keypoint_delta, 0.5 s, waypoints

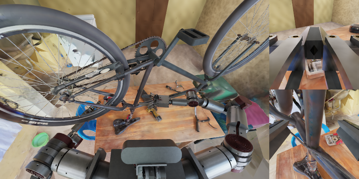R 49 651 442, -95 21 21, 25 19 95, 71. L -335 865 548, 40 15 91, 92 0 -40, 0. Camera 1019, 0 77 64, 100 -1 0

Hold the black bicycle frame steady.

R483485506503504513496498488
